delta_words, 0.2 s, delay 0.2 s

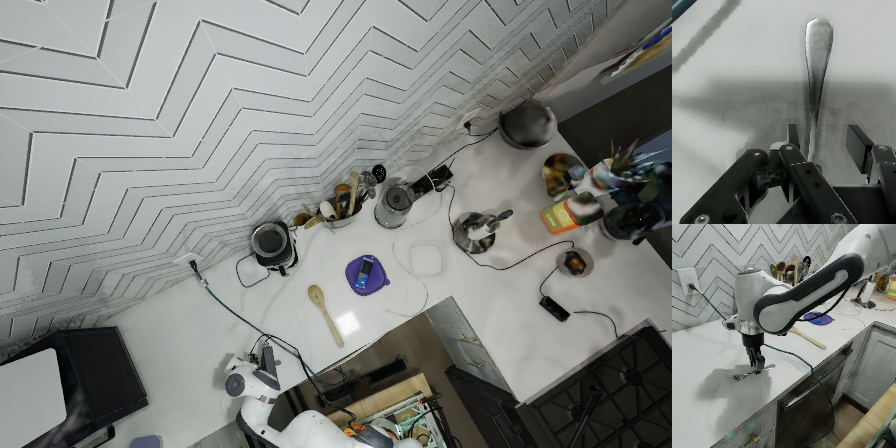R -322 1486 -243, 1 100 -3, 24 -3 -97, 43. Camera 1516, 0 97 25, 100 0 0

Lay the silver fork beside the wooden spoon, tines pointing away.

R left 5 down 17 away 3 tipaway 1 cw 1 tipleft 1 open 1
